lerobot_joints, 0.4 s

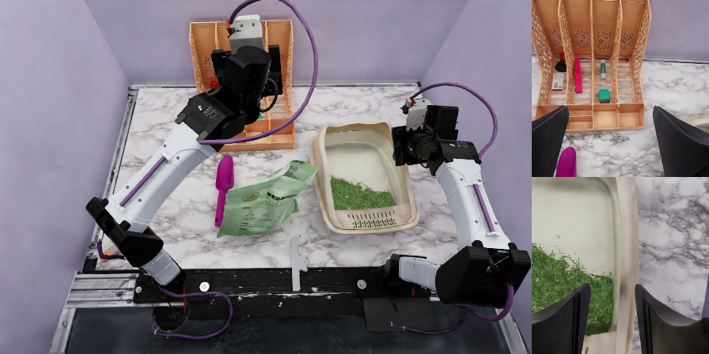R joints -5 68 62 -41 -1 -15, 313 -339 191, 67 -4 -74, 10 -98 15, 45. L joints -46 91 111 -37 -40 -19, 376 73 426, 97 -6 -22, -3 -99 12, 79. Camera -176 61 928, 50 -2 -87, -2 -100 1
{"right_j1.pos": -5.4, "right_j2.pos": 68.0, "right_j3.pos": 62.3, "right_j4.pos": -40.7, "right_j5.pos": -1.1, "right_j6.pos": -14.6, "right_grip.pos": 51, "left_j1.pos": -46.3, "left_j2.pos": 91.0, "left_j3.pos": 111.0, "left_j4.pos": -36.5, "left_j5.pos": -40.4, "left_j6.pos": -18.6, "left_grip.pos": 90}

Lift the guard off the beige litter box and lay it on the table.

{"right_j1.pos": -6.8, "right_j2.pos": 68.8, "right_j3.pos": 58.8, "right_j4.pos": -36.3, "right_j5.pos": 0.2, "right_j6.pos": -17.1, "right_grip.pos": 51, "left_j1.pos": -54.4, "left_j2.pos": 101.6, "left_j3.pos": 124.9, "left_j4.pos": -39.9, "left_j5.pos": -50.6, "left_j6.pos": -19.7, "left_grip.pos": 77}
